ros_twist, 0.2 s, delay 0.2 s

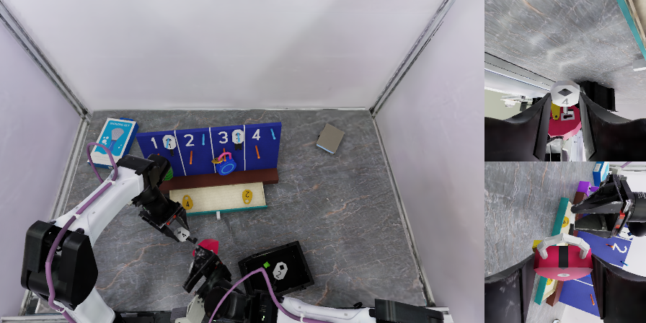R 165 69 124, 51 71 -49, 40 31 86, 66. L 245 141 93, -33 -24 -91, 79 -60 -12, 33. Camera 56 -23 877, 47 -2 -88, -2 -100 1

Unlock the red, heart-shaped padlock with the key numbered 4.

right_twist: {linear: {x: -0.002, y: 0.003, z: 0.003}, angular: {x: 0.00, y: 0.02, z: 0.00}}
right_gripper: {position: 0.025}
left_twist: {linear: {x: -0.010, y: -0.019, z: 0.013}, angular: {x: 0.00, y: 0.01, z: 0.02}}
left_gripper: {position: 0.000}
